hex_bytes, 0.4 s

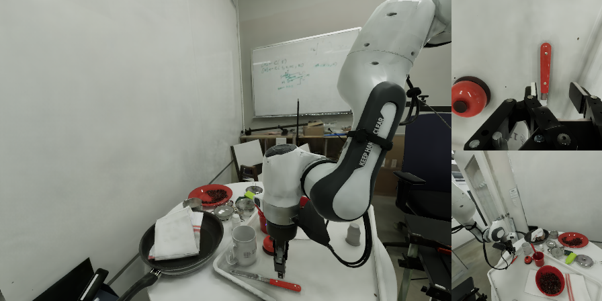R 121 450 405, 0 100 1, -35 1 -94, 42. Camera 527, -2 25 97, 100 7 0

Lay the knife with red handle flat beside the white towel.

8077F29DE80280A7EAA2A
